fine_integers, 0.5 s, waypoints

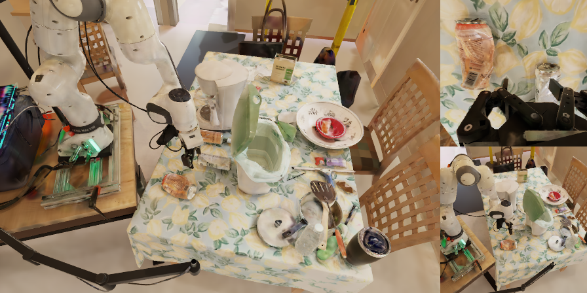R 396 -174 86, 7 -5 -100, 56 83 0, 76. Camera 343 -814 932, 16 62 -77, 97 -24 1
39649,-17411,8568,8895,29258,-356,7627

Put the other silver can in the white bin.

43570,-13281,6896,7928,29252,-411,7567
